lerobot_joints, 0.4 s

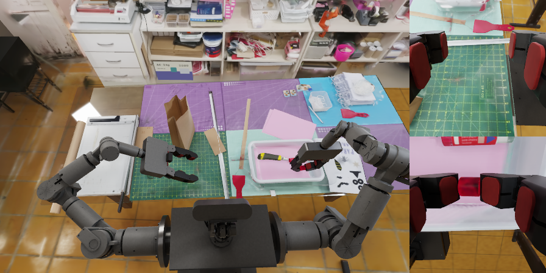R joints 42 68 73 79 -2 48 -26, 400 -524 66, 0 0 -100, -1 -100 0, 5. L joints -8 38 -2 -105 -129 58 42, 372 107 208, 0 -76 -65, -100 2 -2, 106. Camera -90 37 1325, 50 1 -86, -3 -100 -2
{"right_j1.pos": 41.8, "right_j2.pos": 67.8, "right_j3.pos": 73.4, "right_j4.pos": 79.5, "right_j5.pos": -2.2, "right_j6.pos": 48.5, "right_j7.pos": -25.8, "right_grip.pos": 5, "left_j1.pos": -8.5, "left_j2.pos": 38.3, "left_j3.pos": -2.0, "left_j4.pos": -105.3, "left_j5.pos": -128.8, "left_j6.pos": 57.9, "left_j7.pos": 42.2, "left_grip.pos": 100}

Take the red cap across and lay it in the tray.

{"right_j1.pos": 38.0, "right_j2.pos": 66.9, "right_j3.pos": 74.3, "right_j4.pos": 80.4, "right_j5.pos": -1.5, "right_j6.pos": 44.0, "right_j7.pos": -26.4, "right_grip.pos": 45, "left_j1.pos": -8.4, "left_j2.pos": 38.3, "left_j3.pos": -2.1, "left_j4.pos": -105.3, "left_j5.pos": -128.8, "left_j6.pos": 57.9, "left_j7.pos": 42.2, "left_grip.pos": 100}
